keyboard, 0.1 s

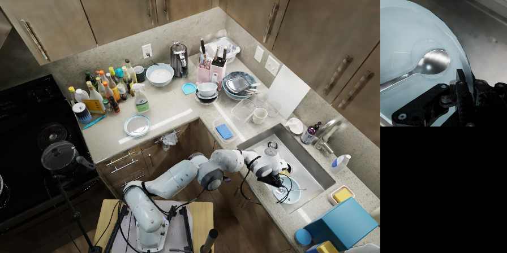R 556 1531 568, 28 94 -21, -80 35 49, 7. Camera 1604, 1 83 55, 100 -1 0

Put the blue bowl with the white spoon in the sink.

> f3 s1 x7
